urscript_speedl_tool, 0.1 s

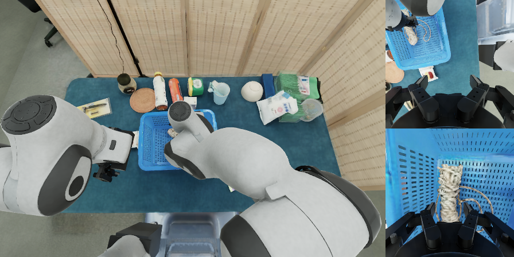R -50 812 301, -2 99 17, 13 17 -98, 60. L -233 549 113, -1 100 1, -14 1 -99, 85. Camera 858, -1 93 36, 100 1 0

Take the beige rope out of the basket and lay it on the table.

speedl(in_tool([-0.002, 0.004, 0.030, 0.00, 0.00, 0.00]), a=5) # right
rq_move(75) # right
speedl(in_tool([0.000, 0.000, 0.000, 0.00, 0.00, 0.00]), a=5) # left
rq_move(0) # left
